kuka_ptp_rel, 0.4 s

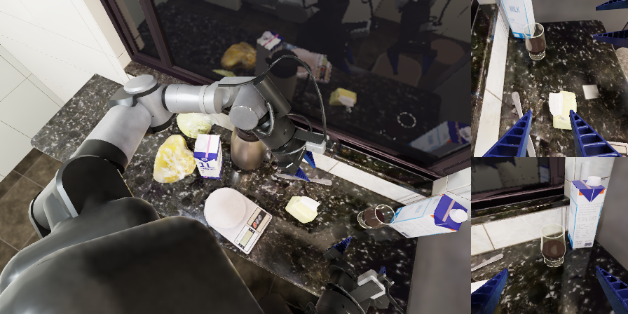R joints 9 -20 5 -135 -11 41 -80, 442 -217 180, 95 15 -27, 15 -99 -2, 103. L joints -53 56 -34 -103 86 57 109, 459 35 234, 31 -72 -63, -92 -40 1, 45. Camera 156 -17 837, 24 33 -91, 81 -59 0

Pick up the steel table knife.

L: PTP_REL {A1 -8.95, A2 -14.15, A3 -11.66, A4 15.76, A5 -18.63, A6 6.45, A7 -17.79}
L: GRIP(39.7)
